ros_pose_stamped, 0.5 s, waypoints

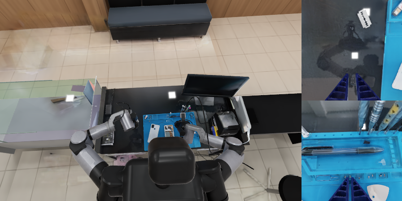R 416 -223 17, 62 0 -79, 0 -100 0, 6. L 360 181 111, 17 1 -98, 1 -100 0, 14. Camera 30 36 1225, 45 -1 -89, -5 -100 -1
right_pose: {position: {x: 0.4165, y: -0.2233, z: 0.0169}, orientation: {x: -0.945, y: 0.001, z: -0.326, w: 0.002}}
right_gripper: {position: 0.0058}
left_pose: {position: {x: 0.3597, y: 0.1810, z: 0.1115}, orientation: {x: -0.996, y: -0.004, z: -0.088, w: 0.003}}
left_gripper: {position: 0.0135}

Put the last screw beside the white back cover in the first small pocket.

right_pose: {position: {x: 0.3971, y: -0.1887, z: 0.0490}, orientation: {x: -0.961, y: -0.007, z: -0.278, w: 0.001}}
right_gripper: {position: 0.0131}
left_gripper: {position: 0.0134}
